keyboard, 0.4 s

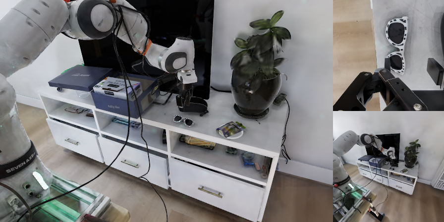R 51 607 983, -2 100 1, 51 0 86, 58. Camera 700, -4 54 84, 100 7 0

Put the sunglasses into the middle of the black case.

> a1 s3 k1 e1
